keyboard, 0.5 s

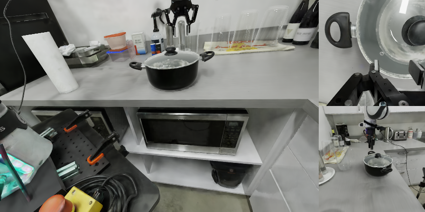R 85 86 649, -2 100 3, -100 -2 -1, 52. Camera 284, -8 58 81, 99 13 0

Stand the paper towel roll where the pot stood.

> a139 r35 w9
